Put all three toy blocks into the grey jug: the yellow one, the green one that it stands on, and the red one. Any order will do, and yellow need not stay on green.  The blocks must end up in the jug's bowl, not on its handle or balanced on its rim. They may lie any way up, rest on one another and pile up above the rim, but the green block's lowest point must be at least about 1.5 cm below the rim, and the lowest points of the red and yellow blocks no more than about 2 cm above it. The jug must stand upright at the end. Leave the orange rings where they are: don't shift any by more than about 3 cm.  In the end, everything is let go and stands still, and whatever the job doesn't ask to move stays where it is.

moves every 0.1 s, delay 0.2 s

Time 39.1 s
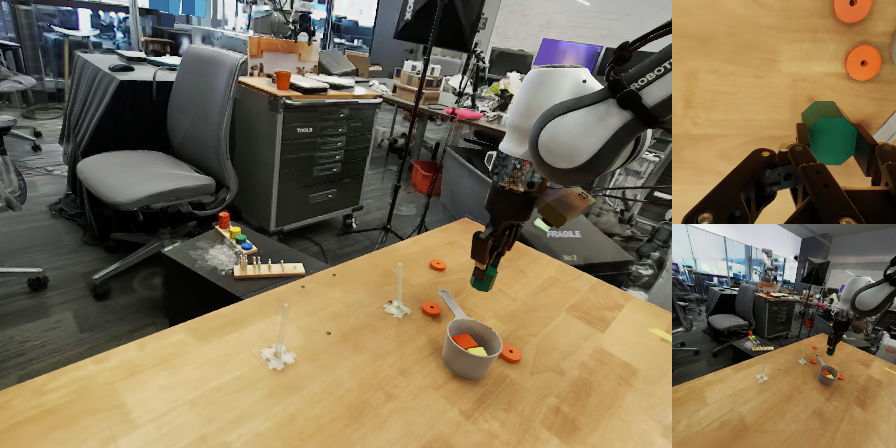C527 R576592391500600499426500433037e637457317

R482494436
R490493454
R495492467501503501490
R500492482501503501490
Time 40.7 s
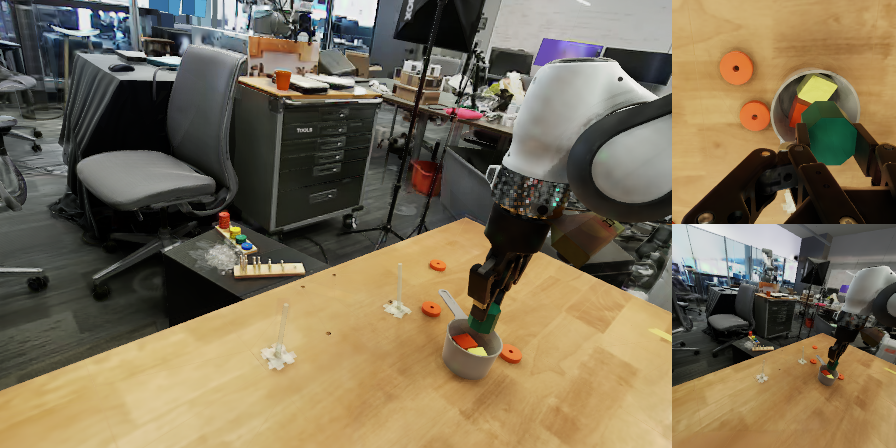C527 R567590365500600500424500435037e634448306

R500501502
R499501501
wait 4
R499501502
R498509505
R496516508
R495525508
R495532507
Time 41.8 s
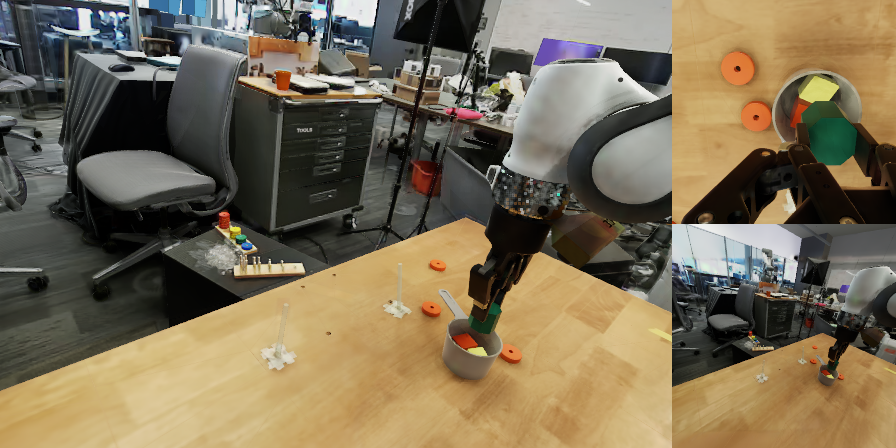C527 R568590366500600501424501435037e633448307

R496531503
R498528501
R498518501
R497510502
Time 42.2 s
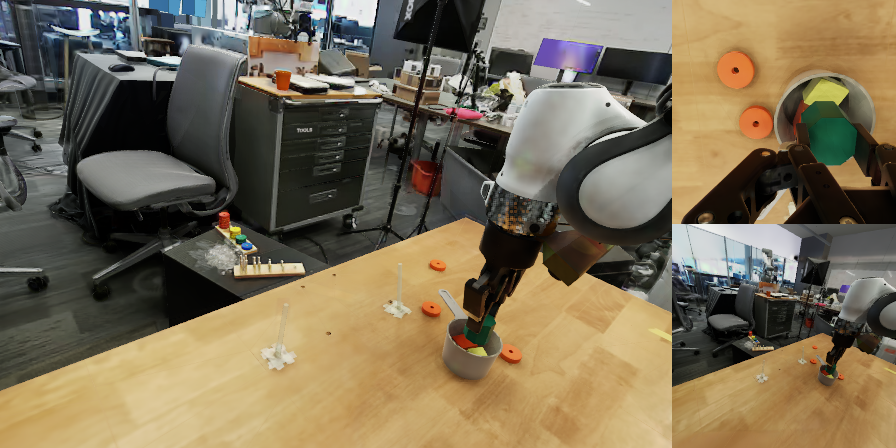C527 R568598366500600500425501434037e631452309

R496504503
R496502503
R497502503
R498503502
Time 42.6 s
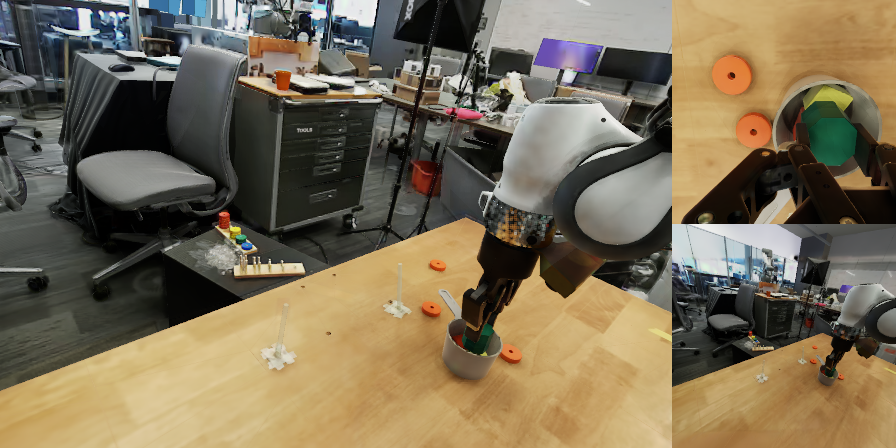C527 R568600366500600500425500434037e630453310

R499503501
R499503501
hold
hold
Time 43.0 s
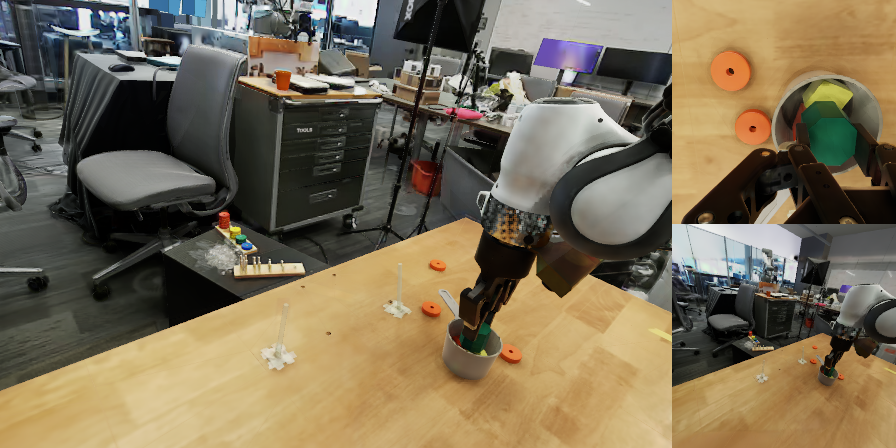C527 R567601367500600500424500435037e630454310

hold
hold
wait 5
R501499499499500500516
R501499499499500500516
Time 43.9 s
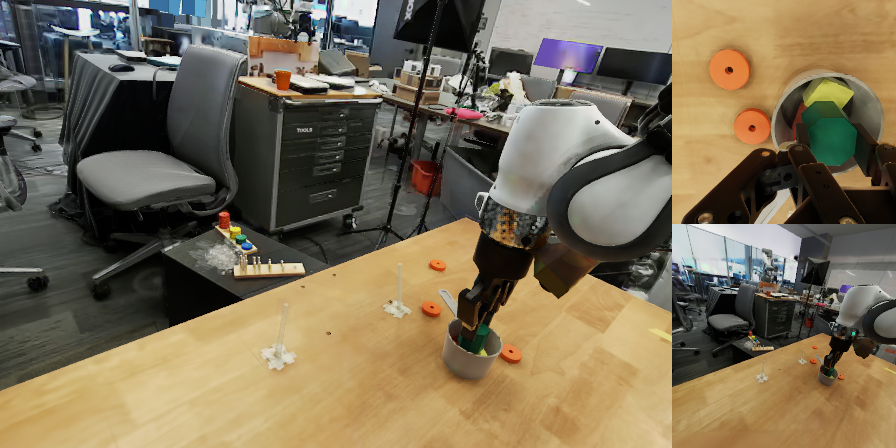C527 R567601367500600500424500435037e630454311

R501499499499500500516
R501499499499500500510
hold
hold
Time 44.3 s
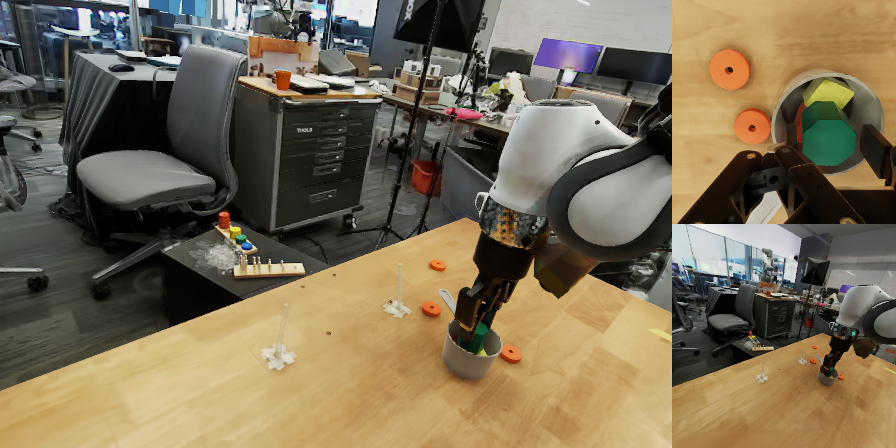C527 R567601367500600500424500435053e630454311

hold
hold
hold
hold
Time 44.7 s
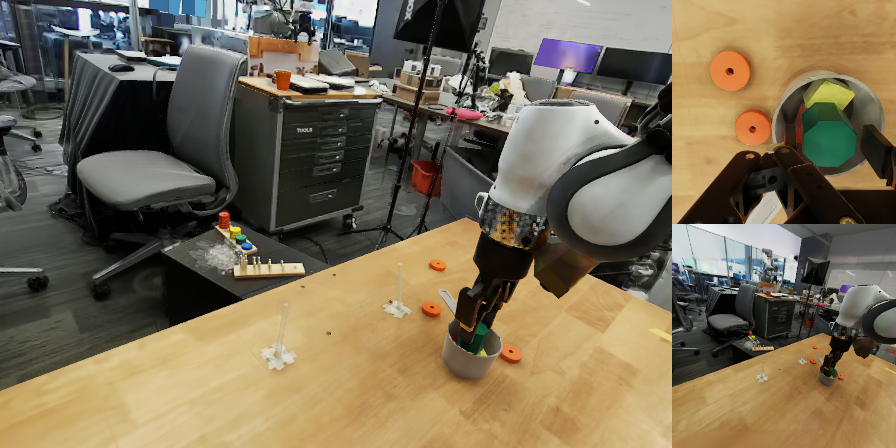C527 R567601367501600500424501435053e630454311

hold
R499492498500500501535
R499484499500500500535
R500467499500500500533
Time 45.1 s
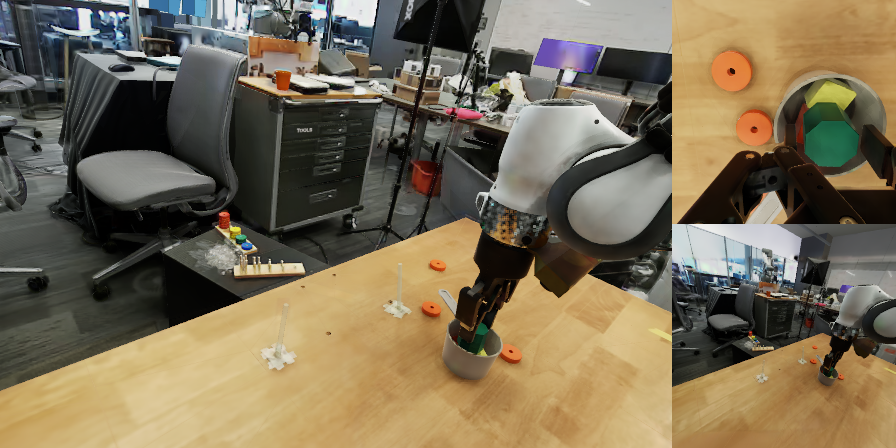C527 R567601367500600500424500435056e631454310

R501453498500500500523
R501446498500500501513
R502444496
R505456494
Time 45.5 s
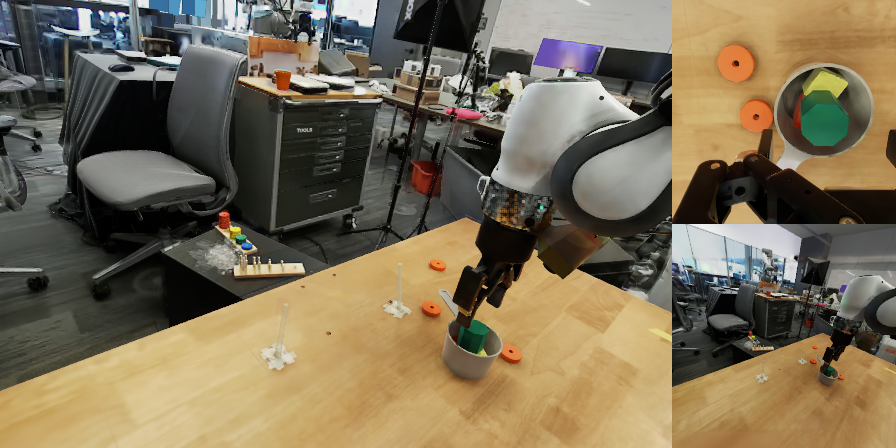C527 R566591368501600500424501435089e633450308

R506468492
R506484492
R506495492
R505501493
